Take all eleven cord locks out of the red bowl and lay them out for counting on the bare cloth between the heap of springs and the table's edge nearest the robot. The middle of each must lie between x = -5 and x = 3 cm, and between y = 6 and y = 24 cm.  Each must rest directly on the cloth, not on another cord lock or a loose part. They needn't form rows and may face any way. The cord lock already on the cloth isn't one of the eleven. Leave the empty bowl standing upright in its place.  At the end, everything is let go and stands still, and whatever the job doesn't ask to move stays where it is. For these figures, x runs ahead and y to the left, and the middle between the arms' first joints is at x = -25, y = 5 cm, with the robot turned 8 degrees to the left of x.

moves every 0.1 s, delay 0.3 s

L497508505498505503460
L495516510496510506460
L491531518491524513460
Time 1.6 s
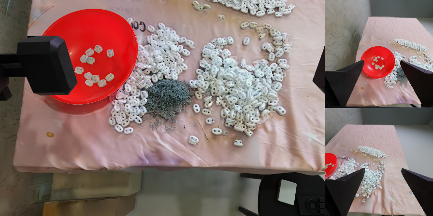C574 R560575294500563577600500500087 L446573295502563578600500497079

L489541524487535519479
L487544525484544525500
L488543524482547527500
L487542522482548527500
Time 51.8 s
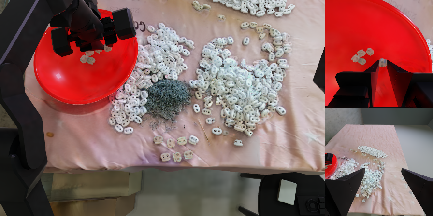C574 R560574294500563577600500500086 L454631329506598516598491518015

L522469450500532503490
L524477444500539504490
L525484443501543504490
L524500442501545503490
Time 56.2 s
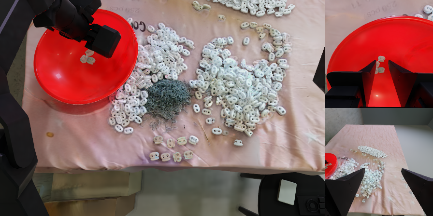C574 R560574294500563577600500500086 L445633333505597522588506452029

hold
hold
hold
hold
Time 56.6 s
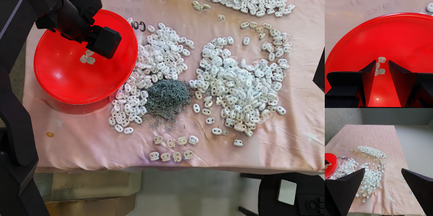C574 R560574294500563577600500500086 L445634333505597522588506452029

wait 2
L501507501500499500500
L501513502
L499516501
L500516500500499499500
L499512500
L499510500
L500505500
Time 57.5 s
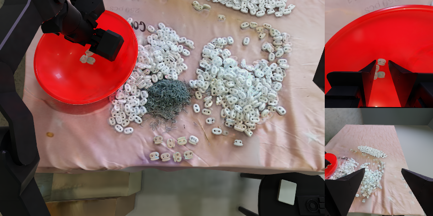C574 R560574294500563577600500500086 L445639334505597522588506452029

L500503499
hold
hold
hold
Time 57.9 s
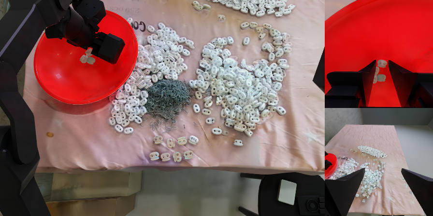C574 R560574294500563577600500500086 L445641334506597522588506453029

L500500500500500500479
L500500500499500500479
L500500500500500500490
L500499501500500500491
L500500500500500500491
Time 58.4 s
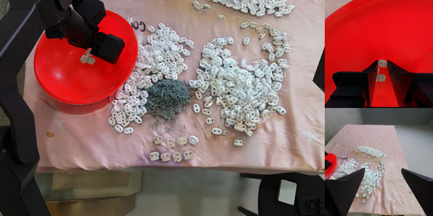C574 R560574294500563577600500500086 L445641334506597522588506453018

L500500501500500500491
L500494499
L500483500
L500480500
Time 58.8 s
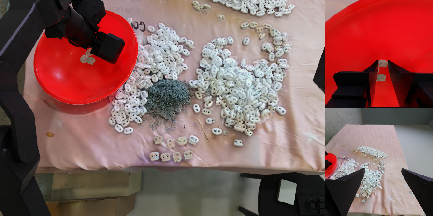C574 R560574294500563577600500500086 L445641334506597522588506453018

L500480501
L500489500
L500496500
hold
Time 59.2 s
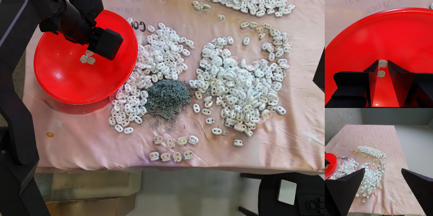C574 R560574294500563577600500500086 L445634334506597522588506453018

hold
hold
L502493496
L504485491
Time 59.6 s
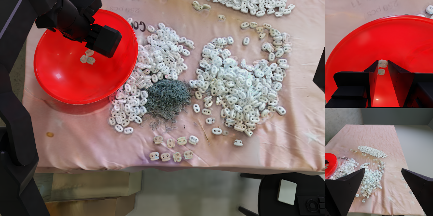C574 R560574294500563577600500500086 L445634333506597522588506453018

L511479476500504500490
L516476463499507500490
L521476451498514501490
L524474446499519501490
L526477442498523501490
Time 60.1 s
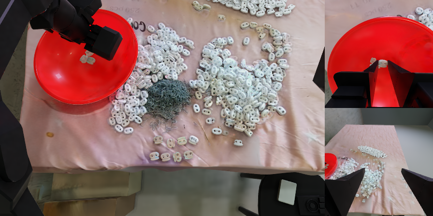C574 R560574294500563577600500500086 L450625323507598521585505447018

L526480441498524500490
L525492440498525500490
L526502440498526501490
L525518441497525501490
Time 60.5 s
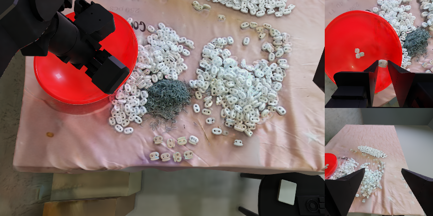C574 R560574294500563577600500500086 L459616303511598517568505427018

L524526444498525501490
L522533448498522500490
L521535451498519500490
L517535461499513500490
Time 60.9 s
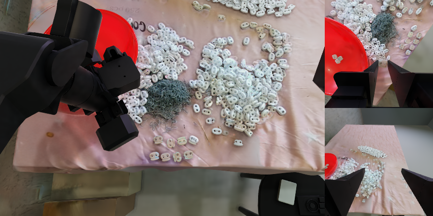C574 R560574294500563577600500500086 L470623277516598508534502406018

L513534470500508500490
L507530483500503500490
L503527491
L500518497
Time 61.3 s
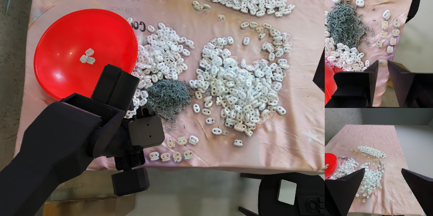C574 R560574294500563577600500500086 L476635263517598504518501402018

L500512499
L500505501
L500503500
L500501499
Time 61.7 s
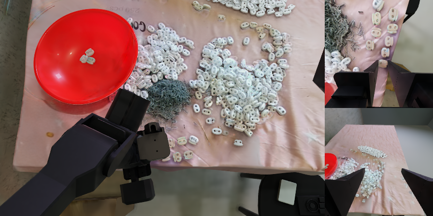C574 R560574294500563577600500500086 L477642261517598504518501402018

hold
L500500500500500501514
L500499500500500501512
L500491500500500500509
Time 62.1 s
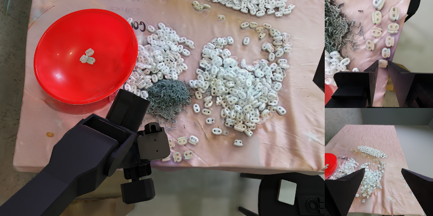C574 R560574294500563577600500500086 L477643261517598504518501402019

L499483501
L494469512499488499500
L488460523499476499500
L481458536499460499500
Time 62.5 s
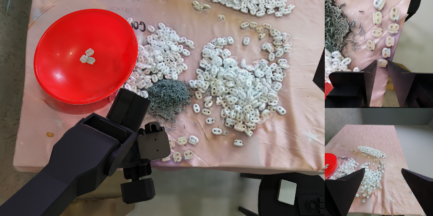C574 R560574294500563577600500500086 L477638262517599504520501402028

L476463541498449499500
L475469543497444499500
L476474541497444499500
L477480540497445499500
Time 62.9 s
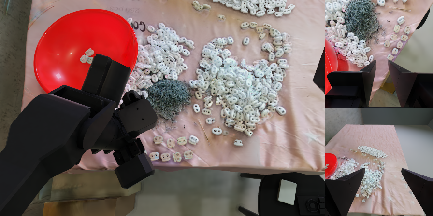C574 R560574294500563577600500500086 L469623276513599510570498429028

L476483541498444499500
L475494543497444499500
L474502544497444499500
L473513546497445499500
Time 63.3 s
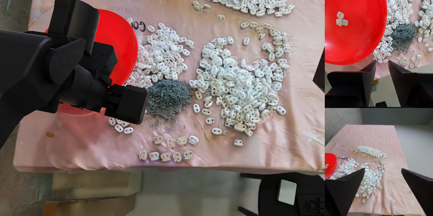C574 R560574294500563577600500500086 L461617290506599513599496489028

L472519547497446499500
L474523544498455499500
L477523541499464499500
L482521533499481500500
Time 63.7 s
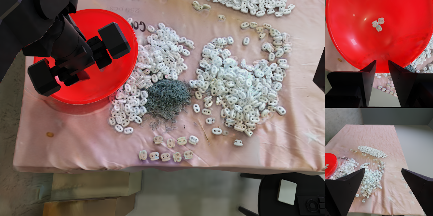C574 R560574294500563577600500500086 L449623311496600508573498568028

L486519525500494500500
L492514514
L497512507
L500505502
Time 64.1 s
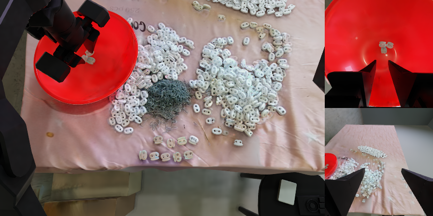C574 R560574294500563577600500500086 L442631322494600505554499584028

hold
hold
hold
hold
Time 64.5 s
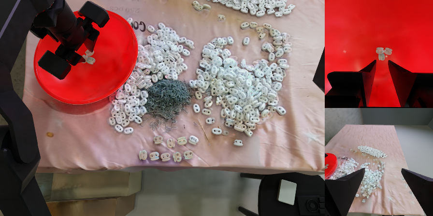C574 R560574294500563577600500500086 L441634324494600505555499584028

L500506500
L500513500
L501517500
L501515500
L500512500
L500510499
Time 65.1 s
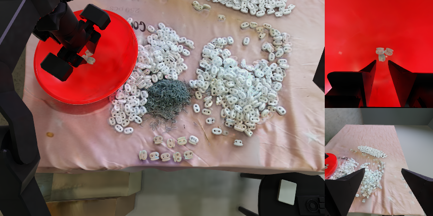C574 R560574294500563577600500500086 L441639324494600506555498584028

L500504500
hold
hold
hold
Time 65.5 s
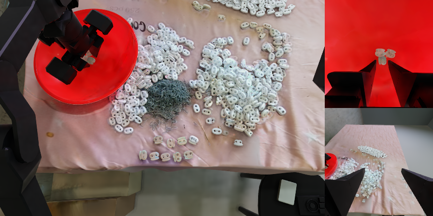C574 R560574294500563577600500500086 L441642324494600506555498583028

hold
L500500499499500500480
L500500499499500500480
L500501500500500500492
L500501500500500500494
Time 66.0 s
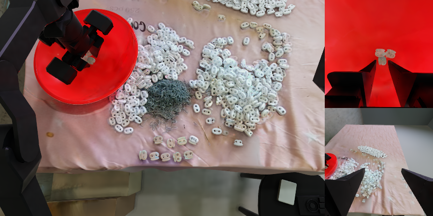C574 R560574294500563577600500500086 L441641324494600505555499583016

L500501500500500500494
L500500500500500500494
L501492500
L500484500
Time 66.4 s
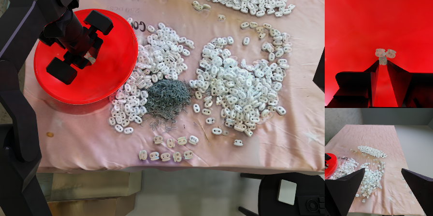C574 R560574294500563577600500500086 L441642324494600505555499583015

L500480500
L500482500
L500489501
L500495501
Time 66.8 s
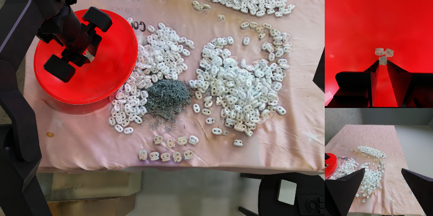C574 R560574294500563577600500500086 L441636324494600505555499583015

hold
hold
hold
hold
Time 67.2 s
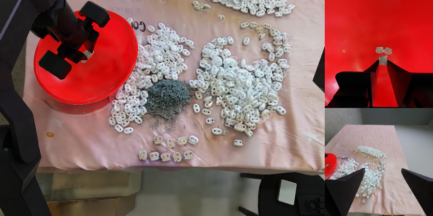C574 R560574294500563577600500500086 L441634324494600505555499583015

L503492496
L505485493
L514477479500514500490
L521472467500528501490
L526472459500544502490
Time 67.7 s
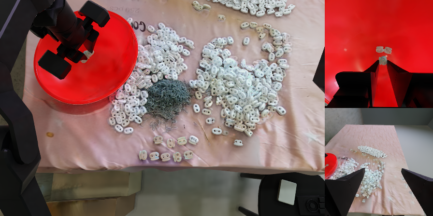C574 R560574294500563577600500500086 L442632323494600505555499583015

L528473457500553502490
L527478458500557502490
L525482460500556502490
L525492461500556502490
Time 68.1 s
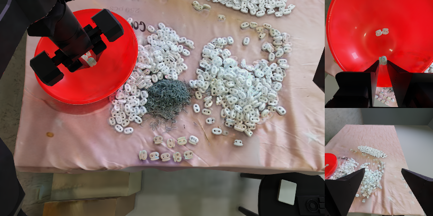C574 R560574294500563577600500500086 L452620308497600508590499543015

L525500461500556502490
L525512461500556502490
L524520463500556501490
L524531463500556501490
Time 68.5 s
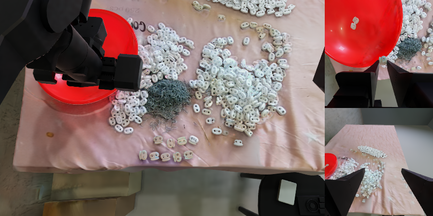C574 R560574294500563577600500500086 L462616292503600508594500467015

L524536463500555502490
L519539468500542502490
L515538475500531501490
L508534486500515501490
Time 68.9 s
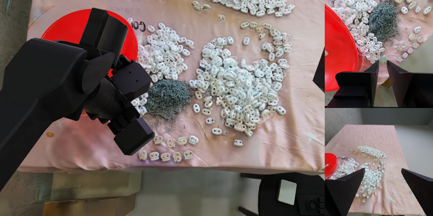C574 R560574294500563577600500500086 L472626277507600504543501410015

L505528494500505500490
L501519498
L500513499
L500506500
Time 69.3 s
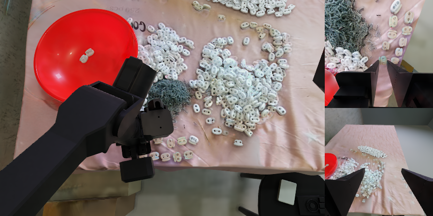C574 R560574294500563577600500500086 L476640271508600502517501402015

L500502500
hold
hold
L500500499500500500514
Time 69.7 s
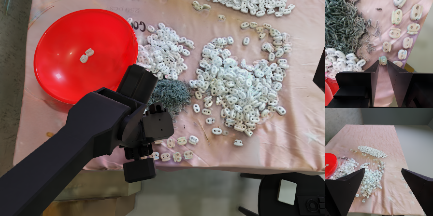C574 R560574294500563577600500500086 L476642270508600502518501402015

L500499499500500500513
L499491500500500500511
L499482501
L494467510501495500500
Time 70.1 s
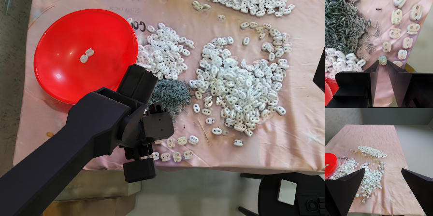C574 R560574294500563577600500500086 L476643270508600502518501402032

L488457517501491500500
L479452530501484500500
L472453537501479500500
L467461545502475500500
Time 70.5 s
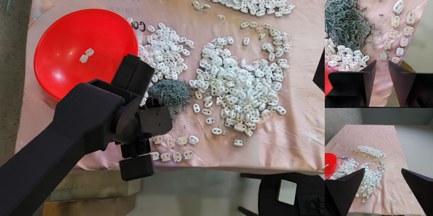C574 R560574294500563577600500500086 L473629275508600503526501403026

L465469547501474500500
L462488551501473501500
L460504552501473501500
L462518552501475500500
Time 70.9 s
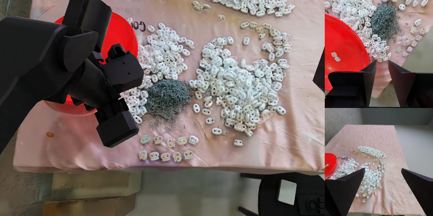C574 R560574294500563577600500500086 L462616291506600506553502415026

L463522551501477500500
L467523546501482500500
L470523541501486500500
L477520531501493500500
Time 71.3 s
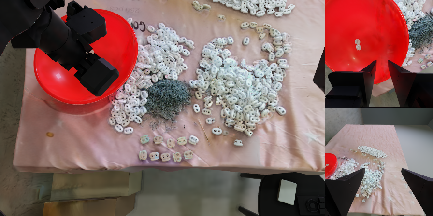C574 R560574294500563577600500500086 L445623313502600508581503441026

L481518524
L490514514
L495511507
L499506502
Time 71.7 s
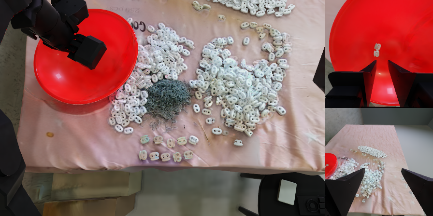C574 R560574294500563577600500500086 L437631324501600509586503449026

L499502501
hold
hold
L499505500
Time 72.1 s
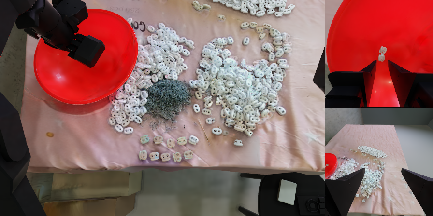C574 R560574294500563577600500500086 L435634326501600509586503449026

L499513500
L499515501
L499515501
L499512500
L500508500
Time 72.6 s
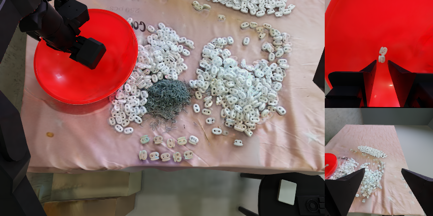C574 R560574294500563577600500500086 L435639326501600509586503449026

L501503500
hold
hold
hold
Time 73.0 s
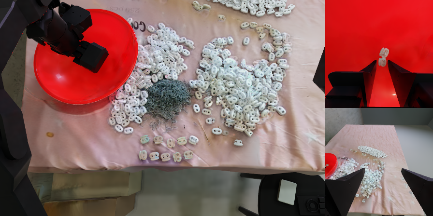C574 R560574294500563577600500500086 L435642326501600509586503449026

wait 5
L500500500500500500482
L500500500500500500482
L500499501500500500493
L500499501500500500495
L499500500500500500495
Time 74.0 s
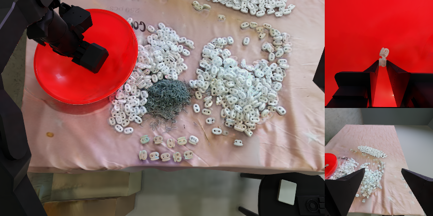C574 R560574294500563577600500500086 L435642326501600509586503449014

L500500500500500500495
L500493500
L501484501
L500480500
